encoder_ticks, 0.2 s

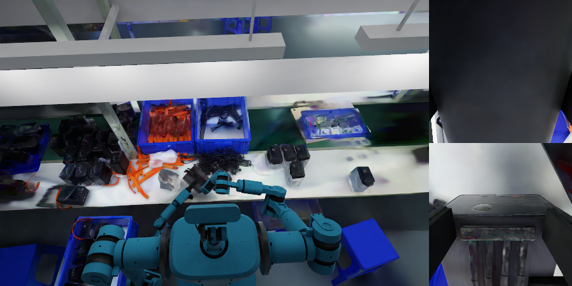R joints 145 -101 14 83 41 -84 35, 439 37 130, 24 30 -92, -76 65 1, 60. L joints -70 -98 111 -90 66 -24 63, 461 122 110, 77 -64 -1, 24 30 -93, 70. Camera -167 -8 1470, 56 -1 -83, -4 -100 -2
3703,901,2205,2987,2509,1089,2445,60,1252,938,3314,1020,2802,1780,2765,70

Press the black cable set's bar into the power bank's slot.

3709,906,2214,3008,2514,1073,2450,60,1252,938,3314,1020,2802,1780,2765,40
